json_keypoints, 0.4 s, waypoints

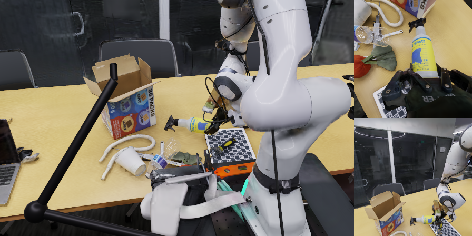R 481 61 109, 39 40 -83, 84 -53 14, 66. Camera -510 338 922, 79 -11 -60, -13 -99 0
{"arm": {"points": [434.0, 13.8, 208.7, 445.0, 84.1, 102.9, 517.2, 38.7, 115.4]}}

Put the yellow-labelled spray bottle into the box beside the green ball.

{"arm": {"points": [420.9, 32.9, 338.8, 439.1, 80.8, 227.9, 482.3, 72.3, 240.9]}}
